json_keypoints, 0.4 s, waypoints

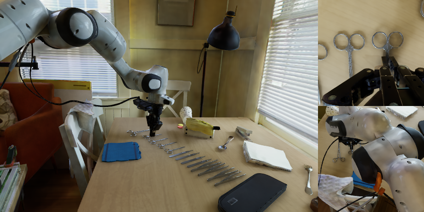R 652 281 16, -10 0 -100, -8 100 0, 4. Camera 252 -579 432, 43 86 -27, 90 -44 3
{"arm": {"points": [663.9, 281.9, 135.2, 653.1, 269.2, 15.8, 651.1, 293.6, 15.8]}}

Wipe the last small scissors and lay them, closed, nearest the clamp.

{"arm": {"points": [662.7, 281.5, 136.5, 652.7, 258.6, 17.0, 649.1, 303.3, 17.1]}}
